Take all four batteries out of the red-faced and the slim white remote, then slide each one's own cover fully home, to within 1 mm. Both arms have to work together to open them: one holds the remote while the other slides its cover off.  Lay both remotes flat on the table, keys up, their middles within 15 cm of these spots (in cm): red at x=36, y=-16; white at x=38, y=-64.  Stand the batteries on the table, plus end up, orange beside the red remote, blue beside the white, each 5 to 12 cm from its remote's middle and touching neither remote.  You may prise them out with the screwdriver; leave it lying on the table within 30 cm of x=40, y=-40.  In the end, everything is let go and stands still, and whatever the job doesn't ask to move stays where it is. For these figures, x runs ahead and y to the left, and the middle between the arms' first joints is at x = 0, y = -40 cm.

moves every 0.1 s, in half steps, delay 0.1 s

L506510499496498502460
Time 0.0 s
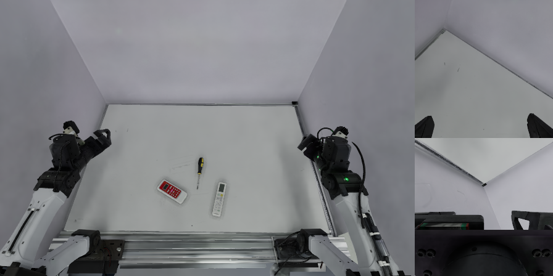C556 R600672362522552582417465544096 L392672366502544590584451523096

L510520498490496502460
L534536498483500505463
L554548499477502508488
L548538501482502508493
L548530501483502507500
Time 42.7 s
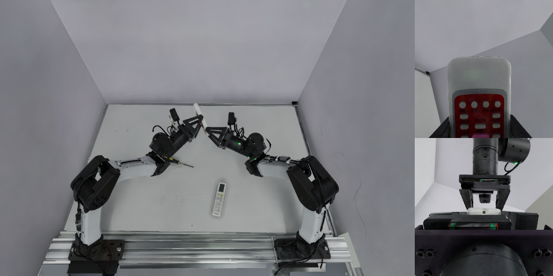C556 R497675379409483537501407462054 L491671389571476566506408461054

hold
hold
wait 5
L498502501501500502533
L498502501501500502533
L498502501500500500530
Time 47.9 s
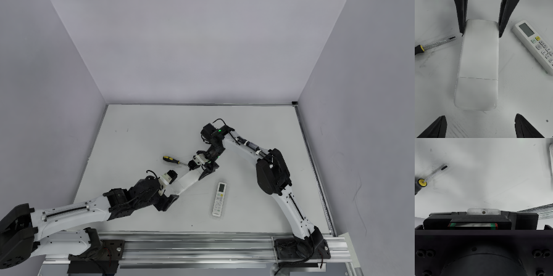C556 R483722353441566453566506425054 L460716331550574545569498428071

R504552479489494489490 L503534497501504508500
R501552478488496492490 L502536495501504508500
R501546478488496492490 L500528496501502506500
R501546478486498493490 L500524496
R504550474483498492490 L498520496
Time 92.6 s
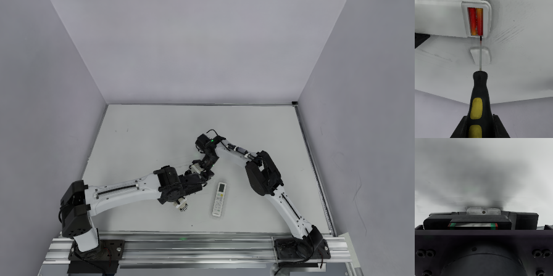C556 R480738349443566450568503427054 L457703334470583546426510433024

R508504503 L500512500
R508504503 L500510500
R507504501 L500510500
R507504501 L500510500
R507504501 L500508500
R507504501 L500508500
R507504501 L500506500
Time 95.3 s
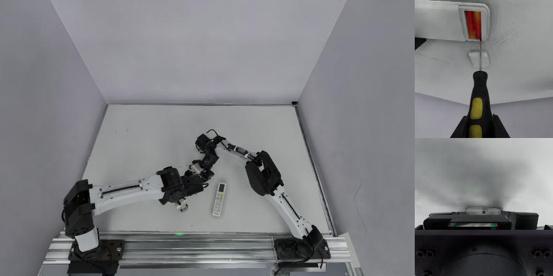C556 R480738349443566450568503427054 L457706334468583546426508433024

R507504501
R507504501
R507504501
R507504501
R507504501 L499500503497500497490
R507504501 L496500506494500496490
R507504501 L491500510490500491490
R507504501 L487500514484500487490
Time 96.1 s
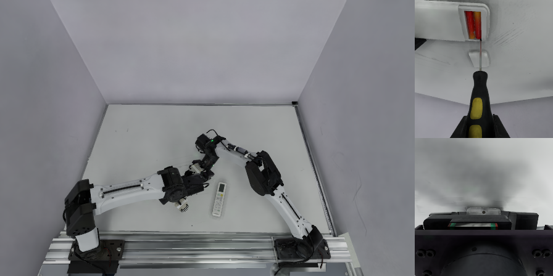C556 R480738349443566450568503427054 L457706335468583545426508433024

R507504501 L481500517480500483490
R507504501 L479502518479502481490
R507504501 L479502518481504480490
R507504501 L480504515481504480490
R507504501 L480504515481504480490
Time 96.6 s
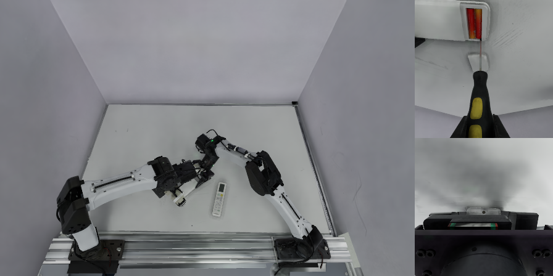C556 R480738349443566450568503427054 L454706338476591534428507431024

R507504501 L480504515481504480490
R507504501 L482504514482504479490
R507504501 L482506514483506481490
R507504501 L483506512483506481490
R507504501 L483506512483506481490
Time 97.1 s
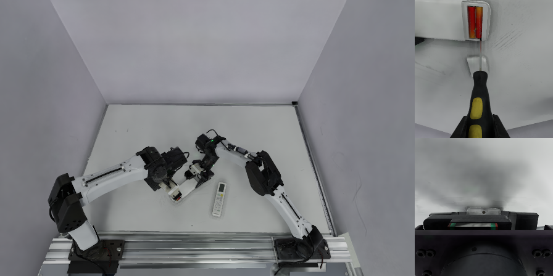C556 R480738349443566450568503427054 L451707342486597522429506430024

R507504501 L483506512482506479490
R507504501 L483508512482506479490
R508504503 L483508512482506479490
R507504501 L483508512484506478490
R507504501 L485508511484506478490
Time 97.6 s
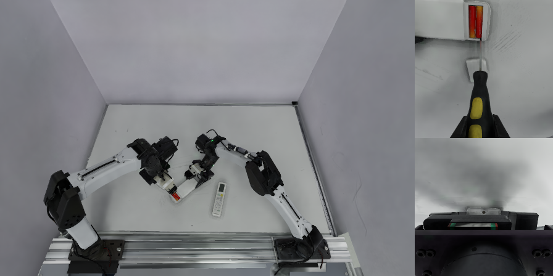C556 R480738349443566450568503427054 L448709346497599510430505429024

R507504501 L485508511484506478490
R507504501 L487510510482506479490
R507504501 L485510511482506479490
R507504501 L485510511482504479490
R507504501 L486512513483506481490
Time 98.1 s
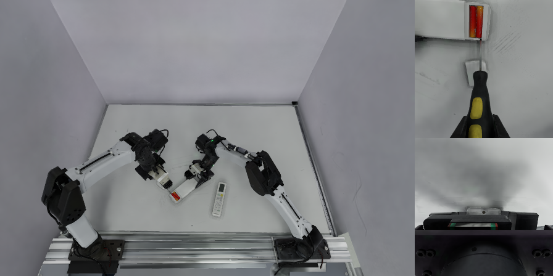C556 R480738349443566450568503427054 L444711349508600499431505428024

R507504501 L488512512483506481490
R507504501 L488512512483506481490
R507504501 L489512511483506481490
R507504501 L489512511483506481490
R507504501 L492508508487506486490
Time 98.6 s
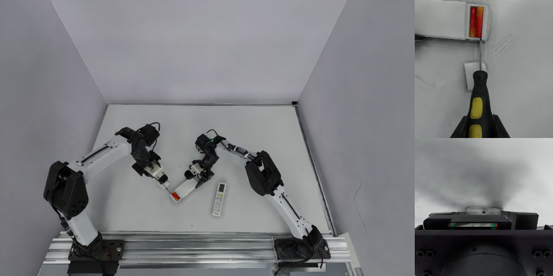C556 R480738349443566450568503427054 L442714351519597487432504427024

R507504501 L495504504493504488490
R507504501 L496498502497504493490
R507504501 L496496502
R507504501 L496492500
R507504501 L494490502503502497490
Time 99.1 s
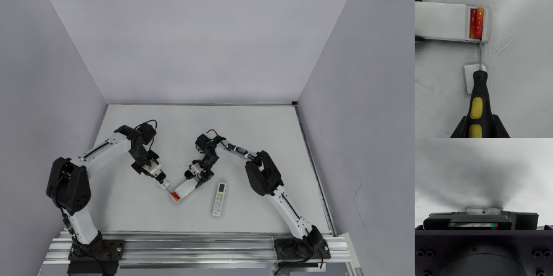C556 R480738349443566450568503427054 L441716352523596483432504427024

R507504501 L493486503
R507504501 L489484505505500496490
R507504501 L485480506505498496490
R507504501 L483478507507496497490
R507504501 L483474505509496496490
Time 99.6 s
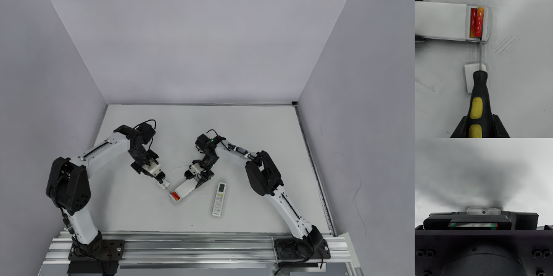C556 R480738349443566450568503427054 L441716352524596483432504427024

R507504501 L480468504511496495490
R507504501 L477460503514496496490
R507504501 L475456502514496496490
R507504501 L480458498514498496490
R507506501 L483466492509498496490
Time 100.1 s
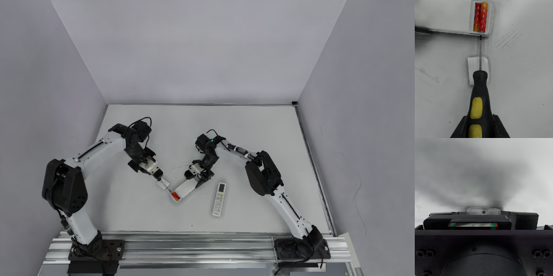C556 R480738349443566450568503427054 L438712354526596488434508425024

R507504501 L488474488507500497490
R507504501 L490480487
R507504501 L490482487
R507504501 L491482489
R507504501 L491482489
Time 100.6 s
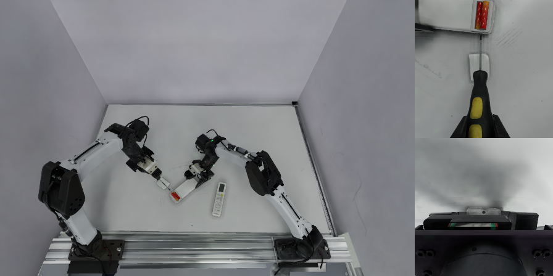C556 R480738349443566450568503427054 L438711354526596490435510425024

R507504501 L491482489
R507504501 L494484492
R507504501 L498490494
R507504501 L498498496
R507504501 L498504496
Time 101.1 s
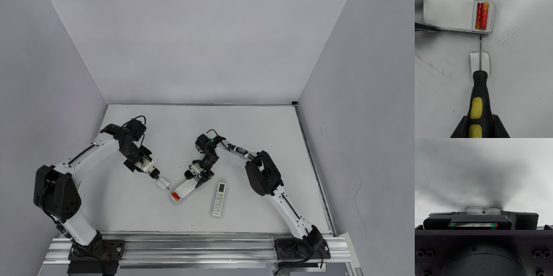C556 R480738349443566450568503427054 L437708353527596493435513425024

R507504501 L501504497
R507504501 L501504497
R507504501 L501504497
R507504501 L501504497
R507504501
R507504501
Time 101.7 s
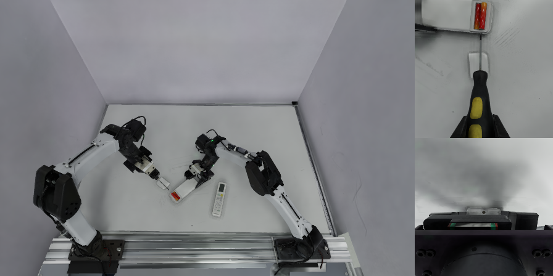C556 R480738349443566450568503427054 L437708353527596492435513425024

R507504501
R507504501 L502496499
R507504501 L502490499501498497490
R507504501 L502480495499488498490
R507504501 L503472492499480498490
R507504501 L507466486493468499490
R507504501 L512462482490460498490
R507504501 L515466478483452501490
R507504501 L521470478479448502490
R507504501 L526472478477446501490
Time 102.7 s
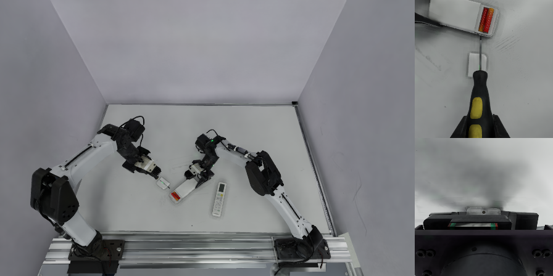C556 R480738349443566450568503427054 L436706351527596491451506413024

R507504501 L529470481477442501490
R507504501 L528472484477442501490
R507504501 L530474483475442502490
R507504501 L532476482475442502490
R507504501 L533478481473440503490
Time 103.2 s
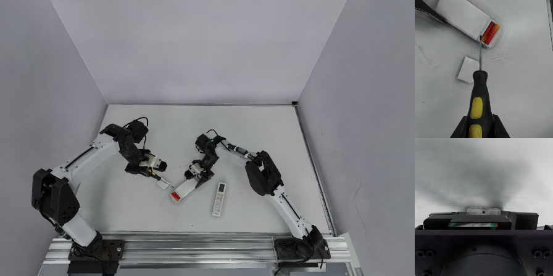C556 R480738349444566450568503427054 L438704347526596487480493402024

R507504501 L533482480472440501490
R507504501 L533482481470440502490
R507504501 L532484482470442502490
R507504501 L534484483470442502490
R507504501 L536486482470442502490
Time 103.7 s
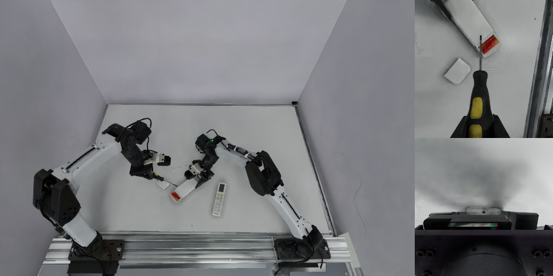C556 R480738349444566450568503427054 L441702344528594482512478403024

R507504501 L536486482470442502490
R507504501 L536484482470442502490
R507504501 L537484484470442502490
R507504501 L537484484470442502490
R507504501 L537484484472442501490
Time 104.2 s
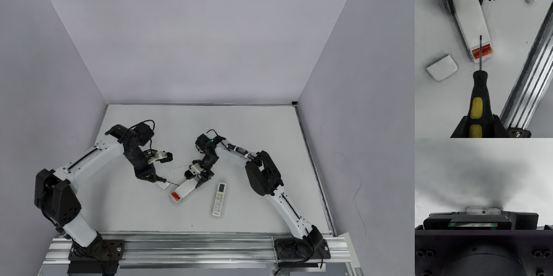C556 R480738349444566450568503427054 L443702340531592477543465417024

R507504501 L537484484472442501490
R507504501 L536484482470442502490
R507504501 L536484482470442500490
R507504501 L535484481470442500490
R507504501 L535484481471442499490
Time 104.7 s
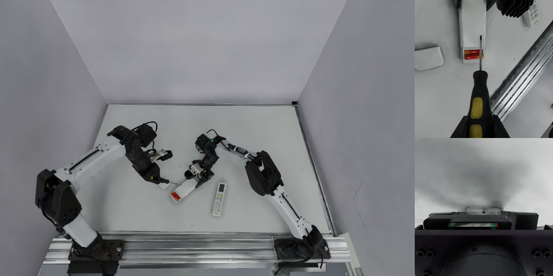C556 R480738349444566450568503427054 L447701336536590473568456441024

R507504501 L533484480472444501490
R507504501 L533482480474444500490
R507504501 L534476483476444499490
R507504501 L534476483476442499490
R507504501 L536476482475442498490
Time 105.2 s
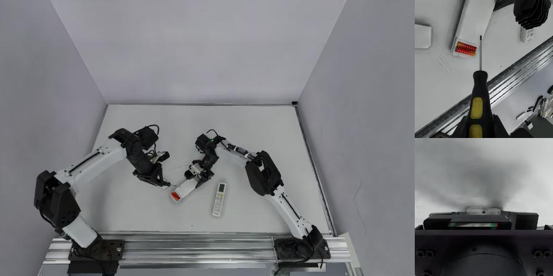C556 R480738349444566450568503427054 L450701332540587471584453473024

R507504501 L534480483475442498490
R507504501 L535480485476444499490
R507504501 L536478487476444499490
R507504501 L536478487476444499490
R507504501 L535480485476444499490
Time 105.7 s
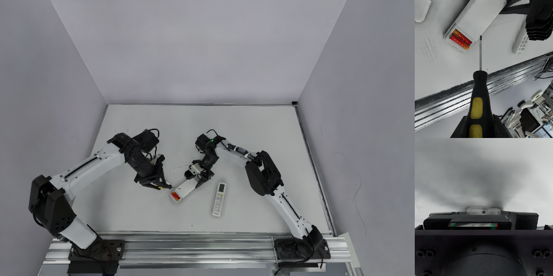C556 R480738349444566450568503427054 L453700328545585472589455508024

R507504501 L533480486476444499490
R507504501 L533478486477446497490
R507504501 L533478486477448497490
R506504499 L531480487477450497490
R507504501 L532480488477452497490
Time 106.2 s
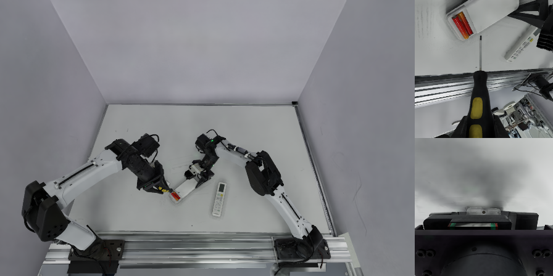C556 R480738349444566450568503427054 L456698323550583475583462540024

R507504501 L529486492480458498490
R507504501 L526490495482464499490
R507504501 L520498502486472497490
R507504501 L516502506490480498490
R507504501 L513504510493486499490
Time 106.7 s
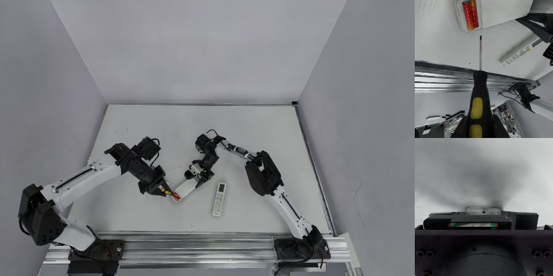C556 R480738349444566450568503427054 L458699322552582476575470560024

R507504501 L512504512495490498490
R507504501 L510504513497494497490
R507504501 L510510513497494497490
R505504502 L508512514495494498490
R507504501 L508512514496494500490
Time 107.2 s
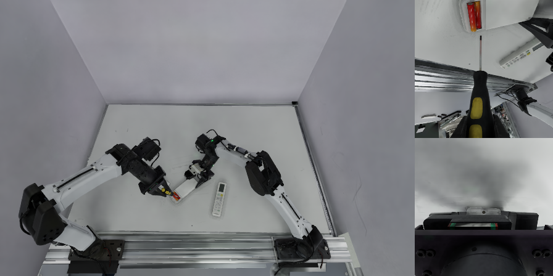C556 R480738349444566450568503427054 L458700322552582476573472562024

R507504501 L508510514496496500490
R507504501 L511508511
R507504501 L510504509
R507504501 L510500509
R507504501 L510498509
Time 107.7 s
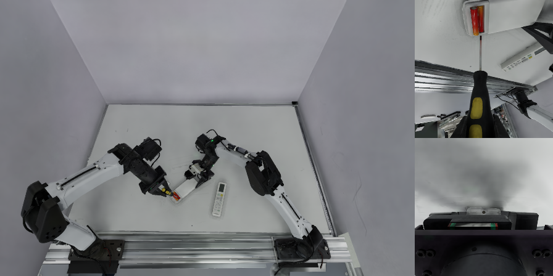C556 R480738349444566450568503427054 L458702323551582475573474563024

R507504501 L510498509
R507504501 L510498509
R506504499 L508498509
R506504499 L508496508
R507504501 L504494505
R507504501 L503494503
R507504501 L502494504
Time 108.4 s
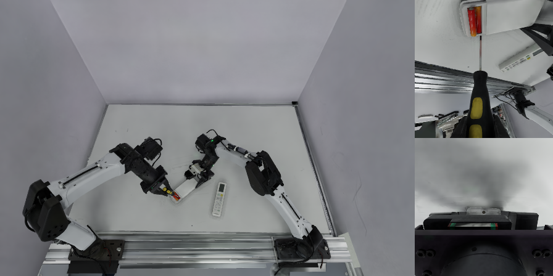C556 R480738349444566450568503427054 L459702323552582475572474564024

R507504501 L501494502
R507504501 L501494502
R507504501 L500496500
R507504501
R507504501
R507504501
R507504501 L501502497
R507504501 L503504497
R507504501 L503508497498502501490
R505504502 L505510496
R506504499 L507512495496502502490
R507504501 L508516494495504504490
R507504501 L507514497
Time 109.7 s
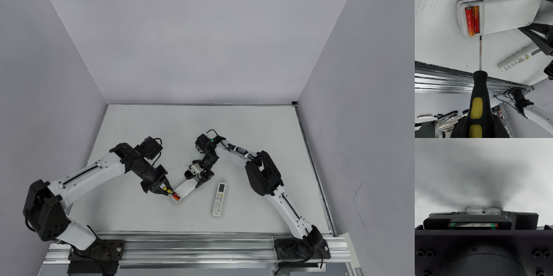C556 R480738349444566450568503427054 L459702324552582475572474564024

R507504501 L506510498
R507504501 L504504494
R507504501 L503504492
R507504501 L501504493
R506504499 L501504493
R507504501 L501504493
R507504501 L501504493
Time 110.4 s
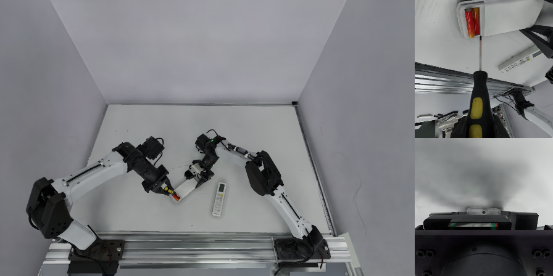C556 R480738349444566450568503427054 L460703324551582474572475564024

R507504501 L500504496
R507504501
R507504501
R507504501
R507504501
R506504499
R507504501
R507504501 L500504500
R507504501 L500504500
R507504501 L500506500
R507504501 L500508500499500503490
R507504501 L500510500
R507504501 L500512500
R507504501 L500510500497500503490
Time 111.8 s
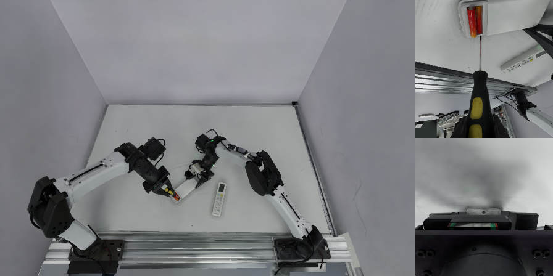C556 R480738349444566450568503427054 L460704323550582472573477564024

R507504501 L500510500
R507504501 L500510500
R506504499 L500500500500500500490
R506504499
R507504501
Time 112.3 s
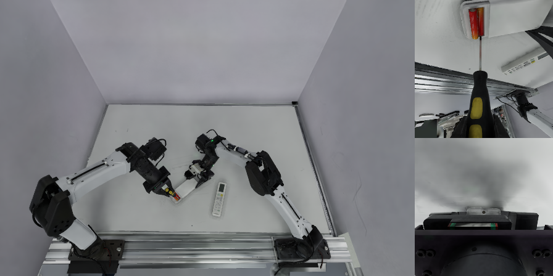C556 R480738349444566450568503427054 L460705324549582471573478564024

R507504501
R507504501 L501500502
R507504501 L503504503500500500490
R507504501 L504506505498500501490
R507504501 L504510505
R507504501 L507510506497500503490
R507504501 L507510506
R507504501 L507506506
R506504499 L504506505
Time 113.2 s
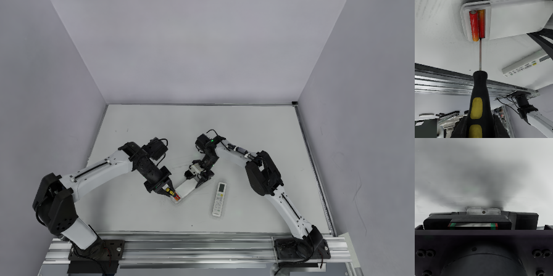C556 R480738349444566450568503427054 L460706324548582470574480565024

R506504499 L504506505
R507504501 L504506505
R507504501 L504506505
R507504501 L504506505
R507504501 L503504503
R507504501 L503504503
R507504501 L503504503
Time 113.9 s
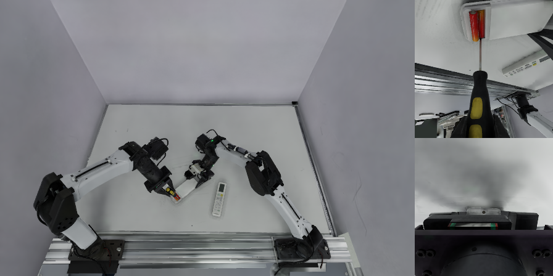C556 R480738349444566450568503427054 L461706324548582470574481565024

R507504501 L503504503
R507504501 L503504503
R505504502 L503504503
R507504501 L503504503
R505504502 L504504500503502501490
R507504501 L507502497506502504490
R507504501 L512502493512502508490
R507504501 L514502487516504513490
R505504502 L515504485520504516490
R505504502 L515504485520504516490
R504504500 L515504485520504516490
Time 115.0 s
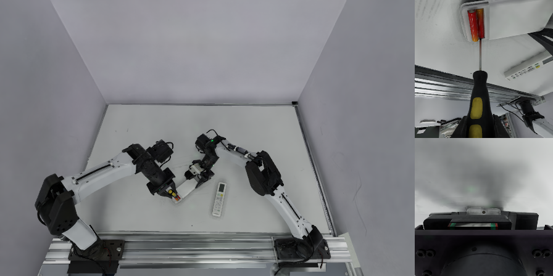C556 R480738349444566450568504427054 L463707322540588475577482561024

R505504502 L513504486520504516490
R505504502 L513504486520504516490
R505504502 L513504486520504516490
R505504502 L514504487520502516490
R505504502 L514506487520502516490
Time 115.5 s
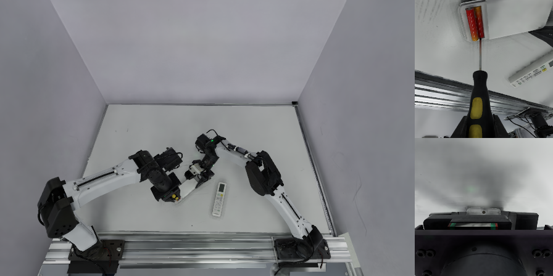C556 R480738349444566450568504427054 L466707318530594485581483556024

R505504502 L515504489518502516490
R505504502 L513506490518502516490
R505504502 L513506490518502516490
R505504502 L513506490518502516490
R505504502 L513506490518502516490
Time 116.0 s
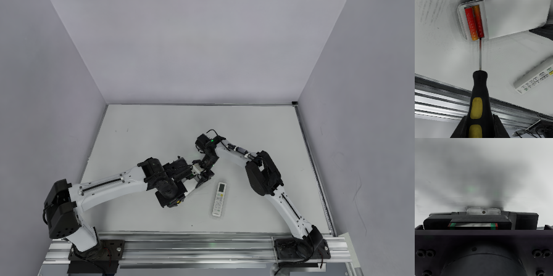C556 R480738349444566450568504427054 L469709315519598494584487552024

R505504502 L513506490518502516490
R505504502 L511506491518502516490
R505504502 L512508493518502516490
R505504502 L512508493518502516490
R505504502 L512508493518502516490
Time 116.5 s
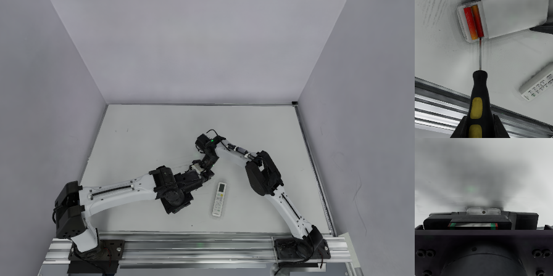C556 R480738349444566450568504427054 L472711312508600504587491548024

R505504502 L512508493520502516490
R505504502 L512508493520502516490
R505504502 L510510493520502516490
R505504502 L510510493518502516490
R505504502 L511510495519502518490
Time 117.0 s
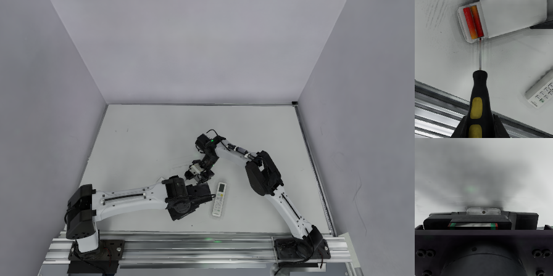C556 R480738349444566450568504427054 L474713310496599515589496546024

R505504502 L511510495519502518490
R505504502 L511510495518502516490
R505504502 L509510496520502516490
R505504502 L506506499515502511490
R505504502 L505502502512502508490
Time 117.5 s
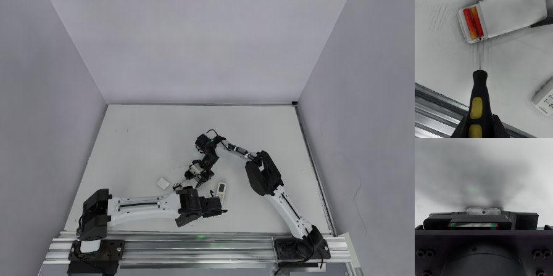C556 R480738349444566450569504427054 L476716307485596525590503543024

R505504502 L502498504506500504490
R505504502 L502494506
R505504502 L503492501501500497490
R505504502 L503490501
R505504502 L503486497
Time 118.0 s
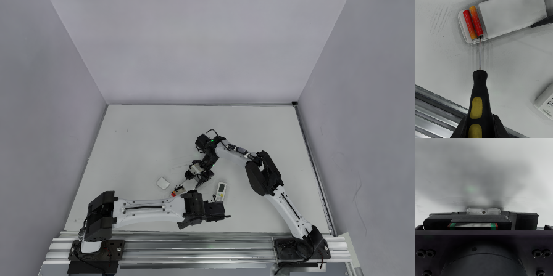C556 R480738349444566450569504427054 L477717307483595527590504543024

R505504502 L504484494502502495490
R505504502 L505480491502504495490
R505504502 L504478490501504493490
R505504502 L503472488502504490490
R505504502 L503466488502504488490
R505504502 L503460486501504487490
R505504502 L502452484500506485490
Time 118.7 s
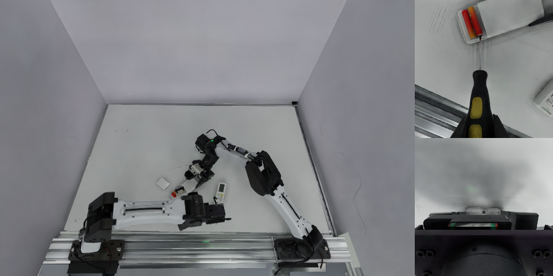C556 R480738349444566450568503427054 L477716306484594529591503542024

R506504504 L500450485500504485490
R506504504 L496452486501504487490
R506504504 L489460494503502492490
R503504503 L480466504
R503504503 L477468508
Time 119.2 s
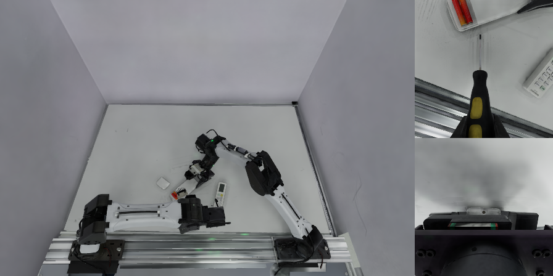C556 R480738349444566450568503427054 L481714303492596527592496539024

R504504500 L475470508
R503504503 L475470507
R503504503 L475470507
R503504503 L475472507
R503504503 L477482508
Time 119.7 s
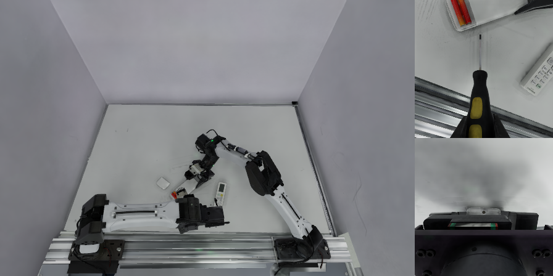C556 R480738349444566450568503427054 L480710303495596528592493539024

R503504503 L479496507503500507490
R503504503 L485506506501500508490
R503504501 L492508506502500506490
R503504501 L498504505
R503504503 L502504506
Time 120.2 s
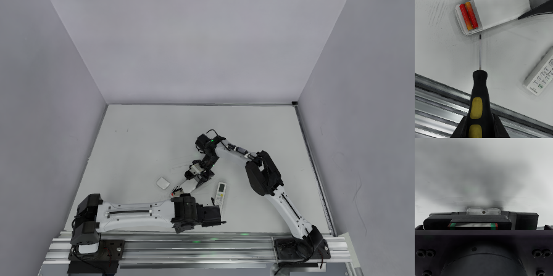C556 R480738349444566450568503427054 L478709303493596528592495539024

R503504503 L502504504
R503504503 L502504504
R503504503 L503504501
R503504503 L503504501
R503504503 L503504501
R503504503 L503504501
R503504503 L503504501
R503504503 L503504501
R503504503 L503504501
R503504501 L503504501
R503504503
R503504503
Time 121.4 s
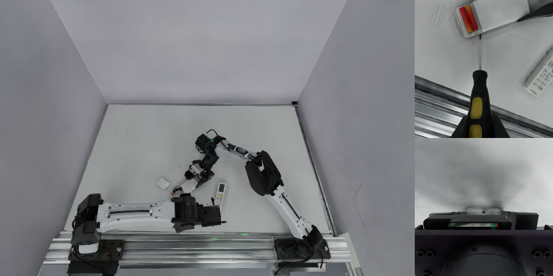C556 R480738349444566450568503427054 L477709303492595529592495539024

R503504503
R503504503
R503504503
R503504503
R503504503
R503504501 L493492499500500504490
R503504503 L486486497499500507490
R503504503 L487468499499502507490
R503504503 L491450499
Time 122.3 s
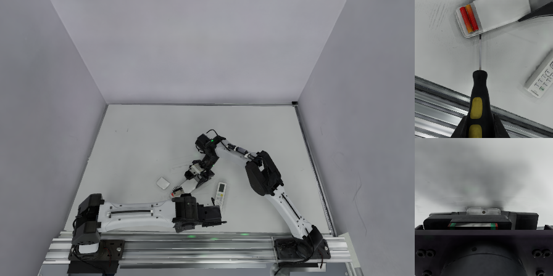C556 R480738349444566450568503427054 L477710303491595529592497539024

R503504503 L504436509506510493490
R503504501 L512434517513516484490
R503504503 L498446525521524478490
R503504503 L490444533529528466490
R503504503 L469456535536530463490
